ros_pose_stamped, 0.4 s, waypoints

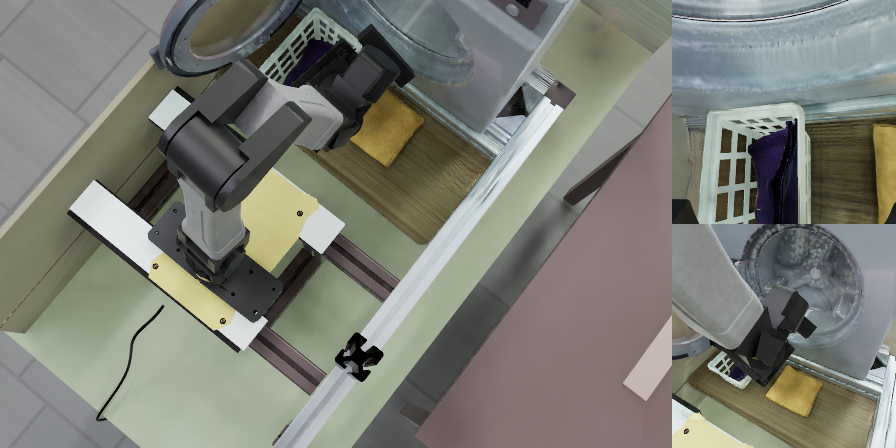R 302 60 54, 50 43 -76, -2 -87 -50, 42. Camera -15 -230 1259, 14 11 -98, 62 -78 0
pose: {position: {x: 0.3016, y: 0.0604, z: 0.0536}, orientation: {x: -0.934, y: 0.075, z: -0.246, w: 0.247}}
gripper: {position: 0.0422}

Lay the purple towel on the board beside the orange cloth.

pose: {position: {x: 0.3007, y: 0.0566, z: 0.0810}, orientation: {x: -0.941, y: 0.063, z: -0.245, w: 0.226}}
